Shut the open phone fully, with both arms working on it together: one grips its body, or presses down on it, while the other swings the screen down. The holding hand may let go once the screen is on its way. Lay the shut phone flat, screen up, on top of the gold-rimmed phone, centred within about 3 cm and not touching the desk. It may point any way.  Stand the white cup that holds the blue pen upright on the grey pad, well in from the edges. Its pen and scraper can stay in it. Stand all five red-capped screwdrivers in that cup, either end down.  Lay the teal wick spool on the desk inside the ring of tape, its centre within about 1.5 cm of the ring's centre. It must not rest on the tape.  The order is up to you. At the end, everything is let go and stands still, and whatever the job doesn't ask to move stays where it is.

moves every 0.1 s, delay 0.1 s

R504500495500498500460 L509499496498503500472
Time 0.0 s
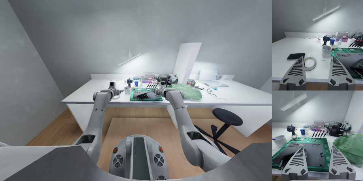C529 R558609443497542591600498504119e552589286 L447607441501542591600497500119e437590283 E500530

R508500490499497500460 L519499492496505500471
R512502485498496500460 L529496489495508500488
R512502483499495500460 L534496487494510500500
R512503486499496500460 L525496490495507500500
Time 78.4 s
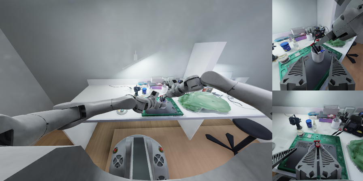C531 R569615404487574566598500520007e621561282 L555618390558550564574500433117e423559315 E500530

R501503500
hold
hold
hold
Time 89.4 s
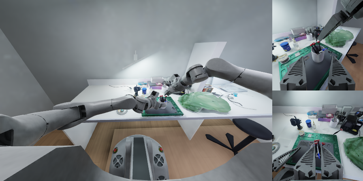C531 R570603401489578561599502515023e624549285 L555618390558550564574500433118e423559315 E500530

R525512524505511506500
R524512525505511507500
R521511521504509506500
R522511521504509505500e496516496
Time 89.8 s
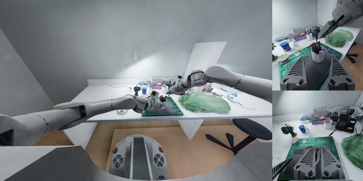C531 R579608411492573568599510501023e624552282 L555618390558550564574500433118e423559314 E500530

R522513523505510506500e494519497
R518520519504509507500
R519516521504509507500
R522512524505509507500
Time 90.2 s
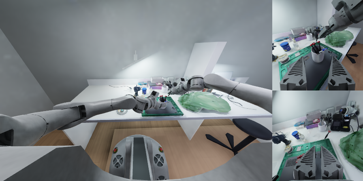C531 R588613420496568573597519488023e622558281 L555618390558550564574500433118e423559314 E500530

R521511523506509506500
R521513522505509506500
R521515523505509507500
R521513523506509507500e486520505
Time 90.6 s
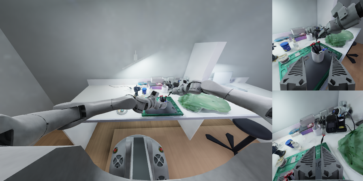C531 R598617430500562579593529477023e619563282 L555618390558550564574500433118e423559314 E500530

R516513524504507505500e483519510
R511515522502504504500
R508508521503503503500
R507503519503503502500
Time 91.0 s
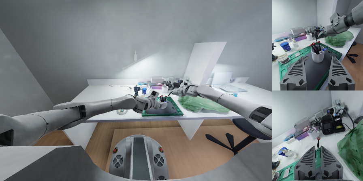C531 R605623439504558581588536470023e614569285 L555618390558550564574500433118e423559314 E500530

R503500512
R501499511
R501500511
R499500510
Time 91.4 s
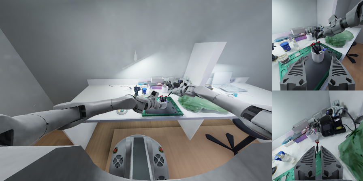C531 R607625443505556582587538469023e610570289 L555618390558550564574500433118e423559314 E500530

R499499509
R499500508
R499500508
R499500508
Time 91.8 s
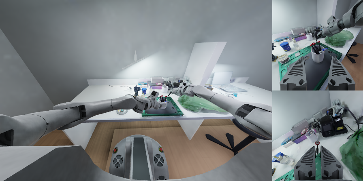C531 R607626447505556582587538469023e608571292 L555618390558550564574500433118e423559314 E500530

R499499507
R499498505
R498498502
R498498501
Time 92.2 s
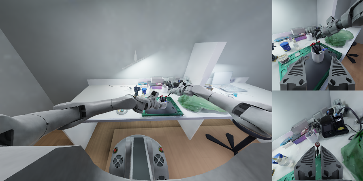C531 R608626448505556582587538469023e606570294 L555618390558550564574500433118e423559314 E500530

R499499501
hold
R498498501
R499499501
R499499500
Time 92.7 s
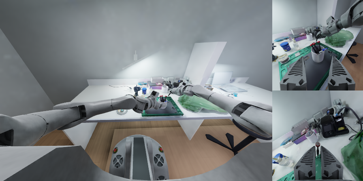C531 R607626449505556583587538469023e606570294 L555618390558550564574500433118e423559314 E500530

hold
hold
R501500500500500500477
R501500500500500500477
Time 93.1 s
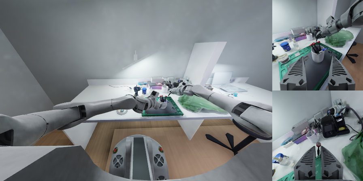C531 R607626449504556583587538470015e606570294 L555618390558550564574500433118e423559314 E500530

R501500500500500500494
R501500500500500500494
R501500500500500500494
R500495500499500497494
R499490500498500494494
R499485501498500492494
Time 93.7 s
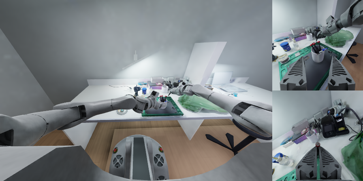C531 R607625449506557582588535469007e606570294 L555618390558550564574500433118e423559314 E500530

R498483502498500492494
R498475502498500493494
R497469501499500494494
R489466493498496496494
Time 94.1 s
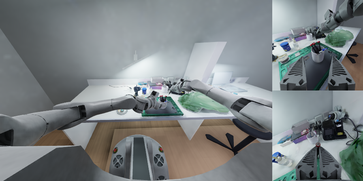C531 R606618449512559580592524468007e607566297 L555618390558550564574500433118e423559314 E500530

R482466484497494498494
R477464477496491497494
R472464472495489496494
R471462470494489495494
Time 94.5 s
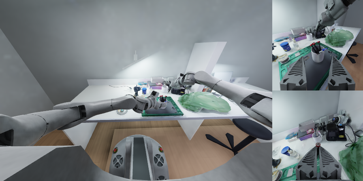C531 R598605441506563578596519477007e611561296 L555618390558550564574500433118e423559314 E500530

R469461470495488495494e508483502
R468460470495488495494
R467466468494488495494
R471470473496489495494
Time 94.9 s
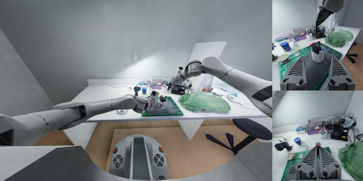C531 R585591428498570572599510492007e615554296 L555618390558550564574500433118e423559314 E500530

R476476478498490496494
R477481478498491497494
R478498479497492497494e507486497
R479513481497491496494e507490495
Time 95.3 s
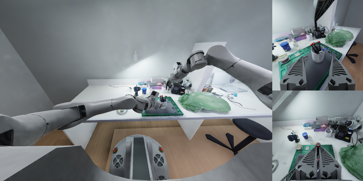C531 R574584417492574567600505506007e616549297 L555618390558550564574500433118e423559314 E500530

R485508487498493498494
R490517489498495498494
R490528488498495498494
R490536486498494498494
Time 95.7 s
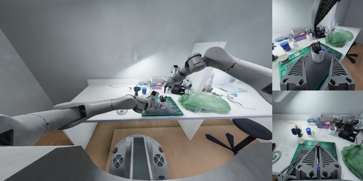C531 R569590412489576564599501516007e618547295 L555618390558550564574500433118e423559314 E500530

R494537488498497499494
R498534490
R500529492e506506487
R500524493e506505488
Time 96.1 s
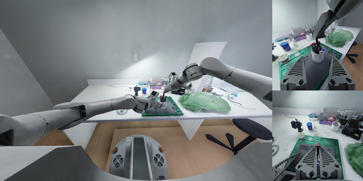C531 R567604407488577562598500520007e619551291 L555618390558550564574500433118e423559314 E500530

R501512497
R499511497
R499511498
R499512497
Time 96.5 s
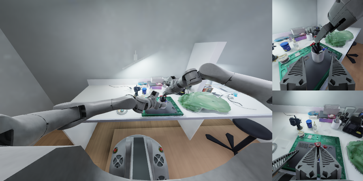C531 R567609406488577562598500520007e621553288 L555618390558550564574500433118e423559314 E500530

R499510497
R499508498
R499508498
R500508498
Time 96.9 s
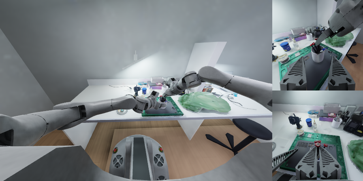C531 R567613405488577562598500520007e621554287 L555618390558550564574500433118e423559314 E500530

R500508498
R499506499
R499503499
R499502499e499506498
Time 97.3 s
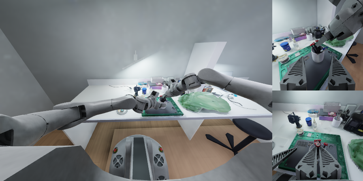C531 R568615405488577562598500520007e621555286 L555618390558550564574500433118e423559314 E500530

Re498506499
R499504498
hold
hold
